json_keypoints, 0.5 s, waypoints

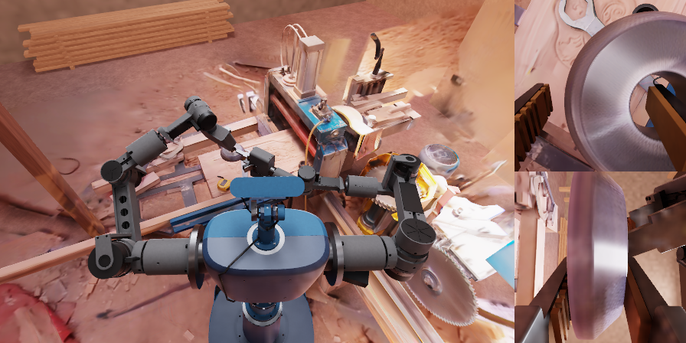R 453 80 195, 59 81 0, 0 0 100, 21. L 489 133 205, 31 -25 -92, -64 -76 0, 51. Camera -321 27 992, 65 -1 -76, -2 -100 0
{"right": {"points": [382.9, -16.8, 195.6, 453.2, 80.3, 174.6, 453.3, 80.5, 215.7]}, "left": {"points": [452.4, 163.2, 314.6, 466.3, 105.3, 204.4, 512.2, 159.9, 204.6]}}

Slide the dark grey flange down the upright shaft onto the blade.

{"right": {"points": [382.3, -17.9, 197.6, 452.8, 79.2, 187.5, 452.7, 79.3, 207.5]}, "left": {"points": [446.5, 187.9, 354.5, 462.1, 124.4, 247.9, 510.0, 176.0, 247.5]}}
